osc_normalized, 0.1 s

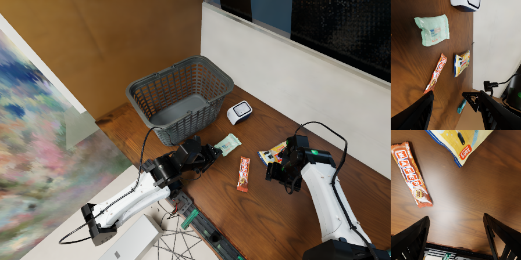R 315 -48 133, 2 0 -100, 37 -93 0, 73. L 208 188 179, 81 -29 -51, 48 -16 86, 59. Camera -44 64 819, 38 36 -85, 69 -72 0

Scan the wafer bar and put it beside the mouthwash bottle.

[-0.018, 0.077, -0.025, 0.008, -0.023, 0.031, -0.49, 0.000, 0.000, 0.000, 0.000, 0.000, 0.000, -0.21]
